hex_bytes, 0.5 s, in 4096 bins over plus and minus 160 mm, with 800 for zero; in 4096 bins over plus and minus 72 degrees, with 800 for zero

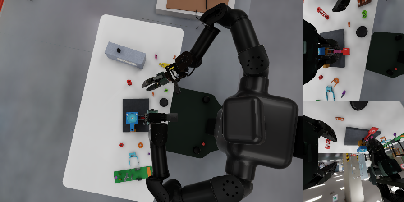R -46 1075 188, -87 28 -41, -32 -95 4, 83. L -10 1126 16, -16 99 1, 1 1 -100, 13. Camera 1193, 1 99 11, 100 -1 0

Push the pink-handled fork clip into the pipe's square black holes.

8008008008008008001F97F78147FF7F27D87F4FFF
